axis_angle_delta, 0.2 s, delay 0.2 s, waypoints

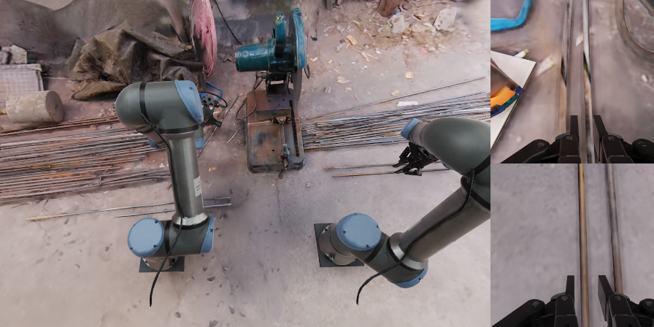R 311 -645 126, 0 40 -92, 100 0 0, 24. L 636 160 43, 44 -25 -86, -49 -87 0, 16. Camera -196 35 1200, 46 -2 -89, -3 -100 1

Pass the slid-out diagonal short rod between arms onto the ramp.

right position: 0.0 0.0 0.0; rotation: -0.38 -0.07 0.92 0.1; gripper: 2.4
left position: -7.2 3.0 -1.1; rotation: -0.17 -0.34 -0.92 0.5; gripper: 1.5
